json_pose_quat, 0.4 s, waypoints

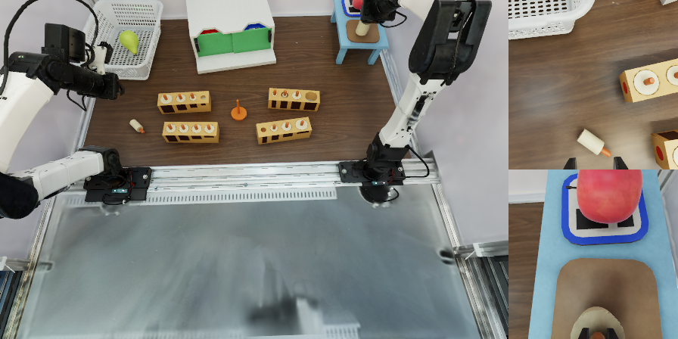R 503 -431 166, 63 -3 -77, -6 -100 -1, 9. L 216 365 171, 52 -9 -85, -17 -99 0, 23. Camera -291 -23 746, 39 -1 -92, -3 -100 0
{"right": {"position": [0.503, -0.431, 0.166], "rotation": [0.006, 0.942, -0.027, 0.336], "gripper": 0.009}, "left": {"position": [0.216, 0.365, 0.171], "rotation": [0.023, 0.958, -0.082, 0.273], "gripper": 0.023}}

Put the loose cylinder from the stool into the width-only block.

{"right": {"position": [0.507, -0.431, 0.195], "rotation": [0.008, 0.936, -0.027, 0.350], "gripper": 0.000}, "left": {"gripper": 0.024}}
